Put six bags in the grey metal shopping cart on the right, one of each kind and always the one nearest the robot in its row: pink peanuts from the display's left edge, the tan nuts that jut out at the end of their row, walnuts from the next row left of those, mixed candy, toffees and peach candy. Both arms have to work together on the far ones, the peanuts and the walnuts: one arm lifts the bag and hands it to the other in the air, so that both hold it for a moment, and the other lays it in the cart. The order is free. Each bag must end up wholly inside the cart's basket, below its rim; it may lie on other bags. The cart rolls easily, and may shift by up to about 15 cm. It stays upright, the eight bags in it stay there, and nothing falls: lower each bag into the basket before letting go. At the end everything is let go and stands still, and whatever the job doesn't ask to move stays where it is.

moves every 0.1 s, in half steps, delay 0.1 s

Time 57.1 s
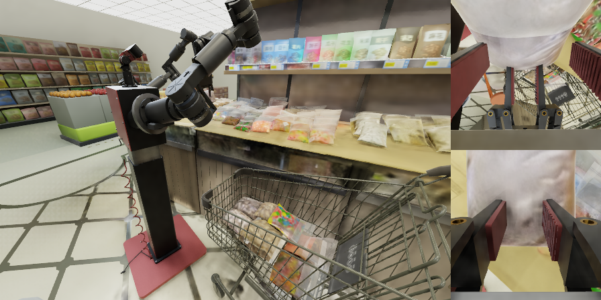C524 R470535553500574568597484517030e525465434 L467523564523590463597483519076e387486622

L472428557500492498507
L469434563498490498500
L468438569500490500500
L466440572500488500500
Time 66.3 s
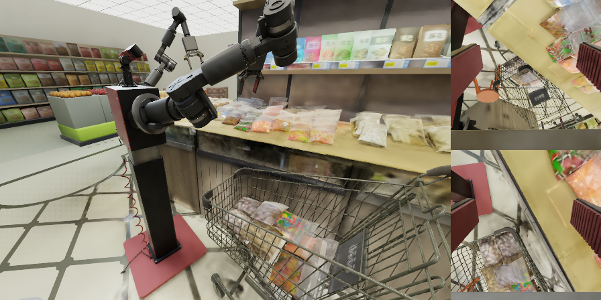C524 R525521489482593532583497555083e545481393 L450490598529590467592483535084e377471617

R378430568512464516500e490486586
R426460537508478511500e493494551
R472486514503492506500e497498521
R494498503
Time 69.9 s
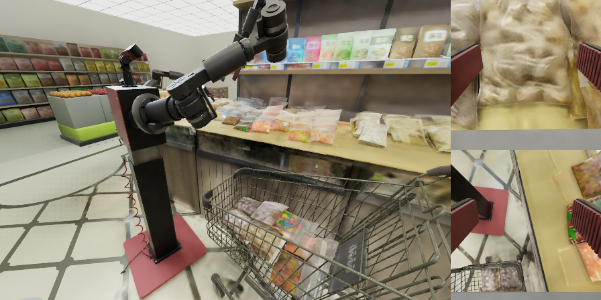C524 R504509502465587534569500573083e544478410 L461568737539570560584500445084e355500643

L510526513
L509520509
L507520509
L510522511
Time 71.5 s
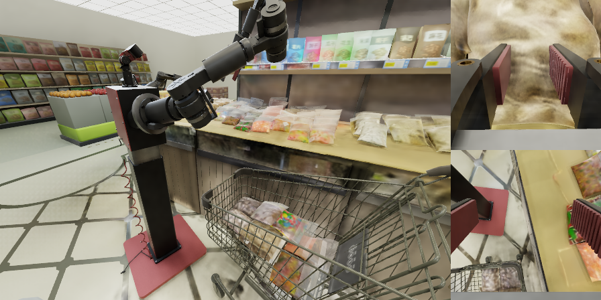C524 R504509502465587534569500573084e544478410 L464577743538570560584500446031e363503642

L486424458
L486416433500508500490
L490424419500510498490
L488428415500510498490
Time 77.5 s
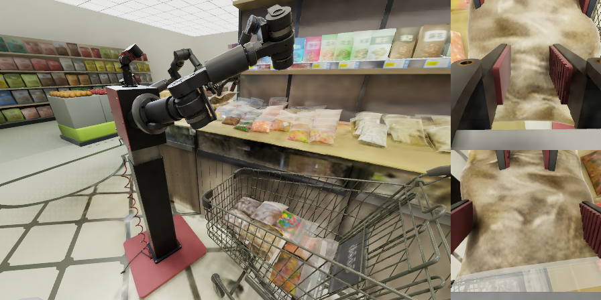C524 R499529504467587536571499570084e547484403 L495530509554567450432501427030e399496615

R500500500500500500460
R500500500500500500460
R500502500500500498460
R500502500500498498463
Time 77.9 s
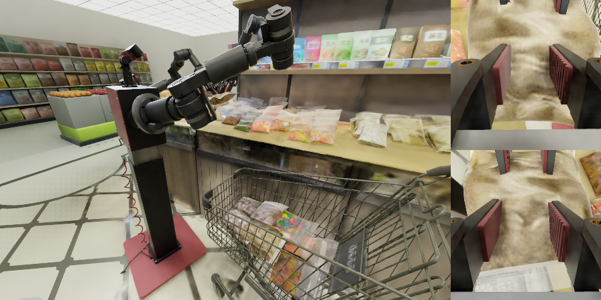C524 R499529505466587537572499569032e547484403 L495531510554568450432501427030e399496615

R500500500500498500472
R500502500500498500472
R500502498500498500472
hold
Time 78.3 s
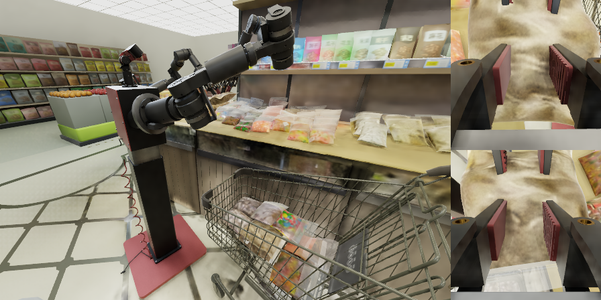C524 R499529505466587536572499569028e547484403 L495531509554568450432500427030e400496615

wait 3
L500500500500500500536
L500502500500500500536
L500500500500500500533
L498504502500500502514
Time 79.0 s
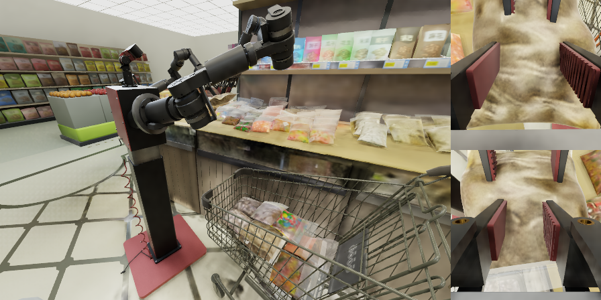C524 R499530504467587535572499570028e547484402 L495530509555567449431501427058e399496615

hold
hold
hold
hold
L475468524500500500513
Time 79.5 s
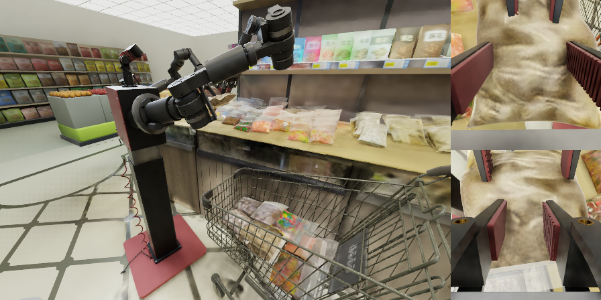C524 R499530504467587535572499570028e547484402 L495530509555567449432501427066e398495616

L448438548500500500513
L444424563500492500517
L447426566500484500510
L447426570500476498506
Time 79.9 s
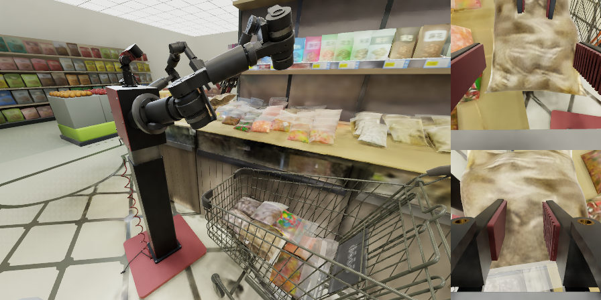C524 R499530504467587535572499570028e547484402 L486518519556567452435500424081e392492621

L450428574500470498500
L450428574502470498500
L450428574502470498500
L450426574502468498500
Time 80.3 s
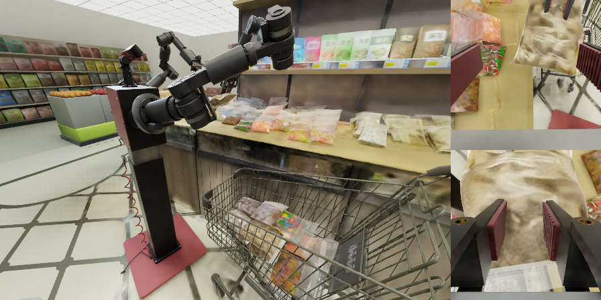C524 R499530504467587535572499570028e547484402 L475504535565567465453499412084e380484625

L448426574502468498500
L470456543502482498500
L491486509
hold
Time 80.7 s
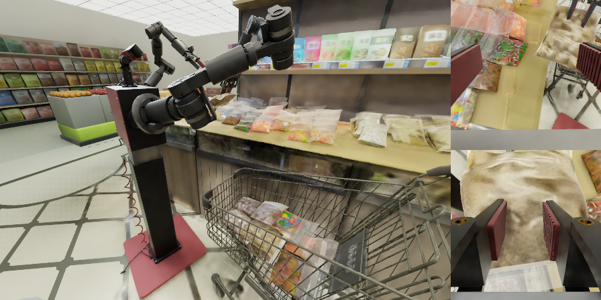C524 R499530504467587535572499570028e547484402 L467492546571566477469500405084e373477625

hold
R510506497500500498490e499500494
R536524483497500494490e501504476
R567550460495502491490e503508451
R594574436492502489490e501516425
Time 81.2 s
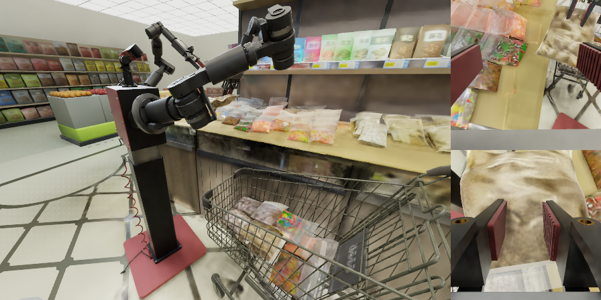C524 R503533502469589534571498571028e547484399 L467492546571566477469500405084e373477625

R611594411490500489490e499522405
R613608385489498492490e493530392
R600618364487498496490e485536383
R579626349488496502490e477542380
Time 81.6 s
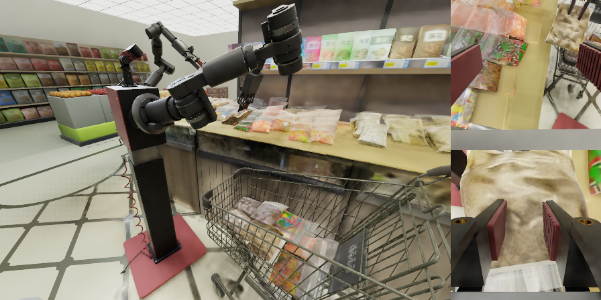C524 R528557478475593526568498573028e545490378 L467492546571566477469500405084e373477625

R552630341487494506490e469548383
R522628343487494510490e463550394
R495620351492492513490e460550403
R474602372494490515490e460550417
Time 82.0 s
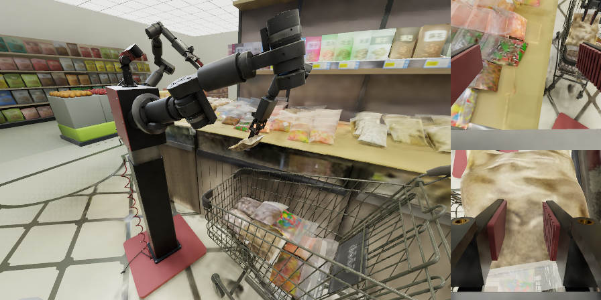C524 R534583446468593517561507579028e539499357 L467492546571566477469500405084e373477625

R463584396496492517490e465544436
R463562426498494512490e471532454
R474536457499496508490e482520472
R490514483e492508489
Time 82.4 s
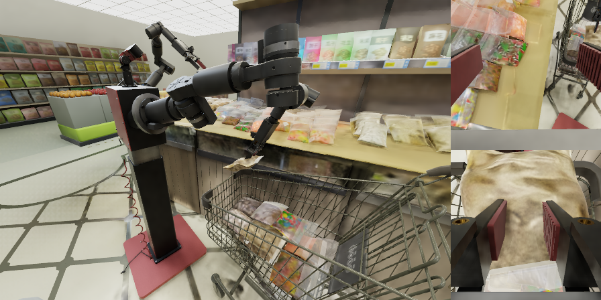C524 R528596431460591513556513582028e533506346 L467492546571566477469500405084e373477625

R497502496
hold
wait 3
R510510499504504499490e492512489
R536538495514510498490e475538465
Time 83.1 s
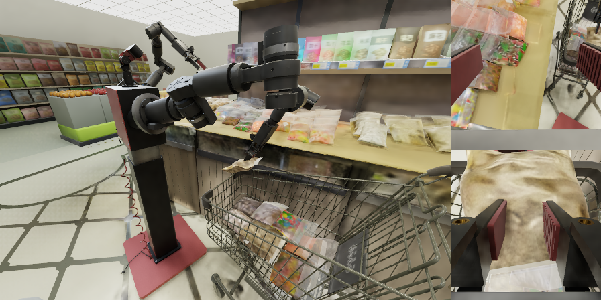C524 R527597430459590514555512582028e532509344 L467492546571566477469500405084e373477625

R561578487526518496490e451576440
R564618479532524495490e431612429
R545656473532524497490e418638437
R511678480528518500490e417648457
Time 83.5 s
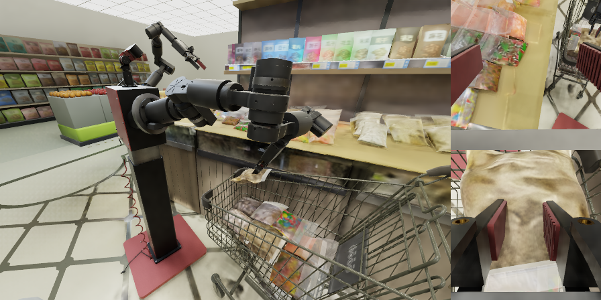C524 R539616427465587535564495577028e522524334 L467492546571566477469500405084e373477625

R473682492523512503490e420642479
R449654507519506503490e433618496
R455596510511504505490e456574502
R479538507e482530503
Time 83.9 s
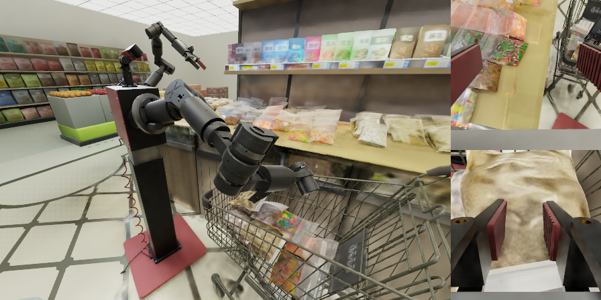C524 R534649425467580550569484571028e507549329 L467492546571566477469500405084e373477625

R497508505
hold
hold
hold
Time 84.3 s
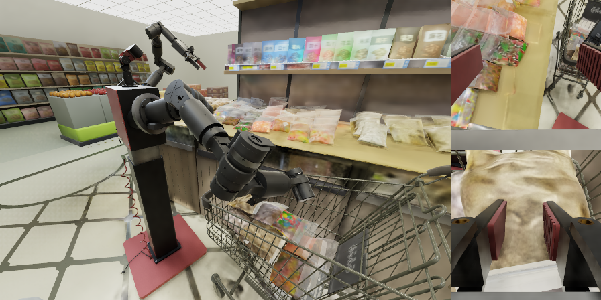C524 R533651426467579552570483570028e506553330 L467492546571566477469500405084e373477625

R500512500
R500524500
R498528500
R500528500
R500520500
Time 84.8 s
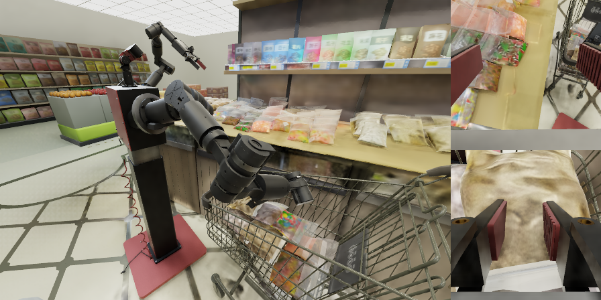C524 R533656426467579551569483570028e506555331 L467492546571566477469500405084e373477625

R498510500500500500534
R500504500500500500534
R500500500500500500531
R500500500500500500512
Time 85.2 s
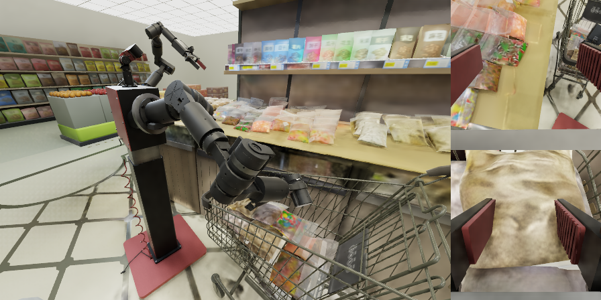C524 R533657427467579552569483570055e505557331 L467492546571566477469500405084e373477625

hold
hold
hold
hold
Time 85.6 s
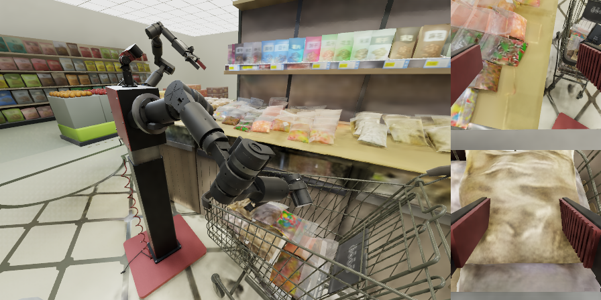C524 R533657427467579552570483570061e506556331 L467492546571566477469500405084e373477625

R500456500498500498500
R500414502496502499500
R503398506487502494506
R503400506476504489506
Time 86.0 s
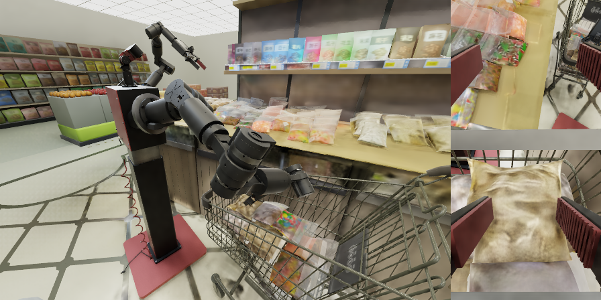C524 R533646427469581550571485569061e507548329 L467492546571566477469500405084e373477625

R501398508474502488510
R503398508476502487507
R503398510476502487509
R503400510474502488507
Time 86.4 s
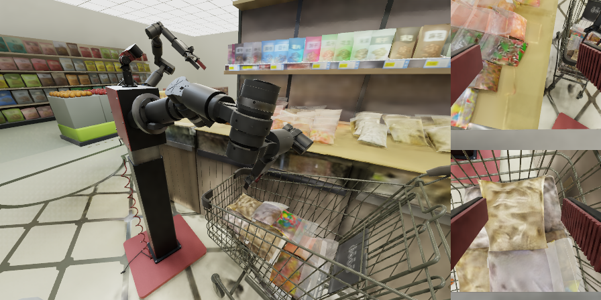C524 R534622430478591534575493566071e516526330 L467492546571566477469500405084e373477625

R503398510474502488510
R506396513476502487507
R506396513476502487509
R506396513476502489507
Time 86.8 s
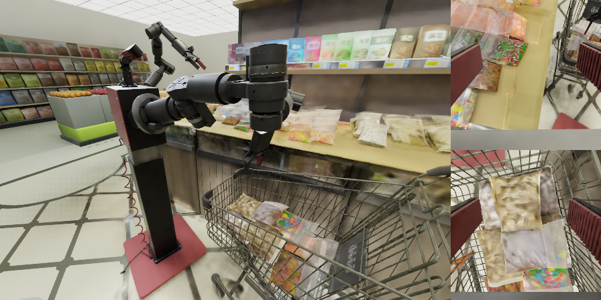C524 R534603431485597518577499564079e525515337 L467492546571566477469500405084e373477625

R503440510487500494505
R501482506
hold
hold
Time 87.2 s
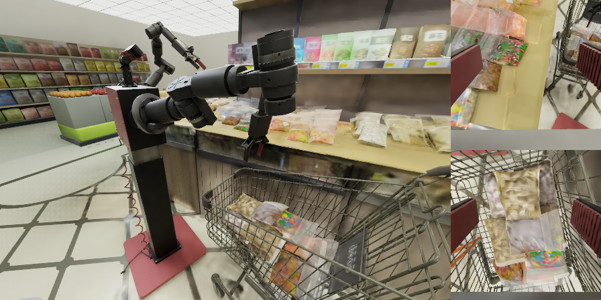C524 R534593432489599511577502563083e533508345 L467492546571566477469500405084e373477625

hold
R508488511e505494507
R520456542506504499500e520478527
R530412585512506498500e531460550
R526370628516504502500e546446580
R503334661523500507500e549436604
